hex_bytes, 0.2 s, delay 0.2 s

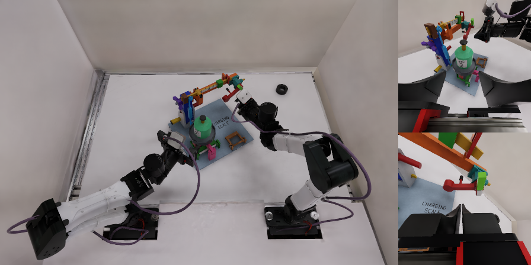R 167 799 608, -50 18 85, 72 -45 52, 2. L -51 753 402, 54 5 84, 84 1 -54, 91. Camera 950, -1 87 50, 100 1 0

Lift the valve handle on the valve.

7EE7F888D800800800FC380080080080080080005A
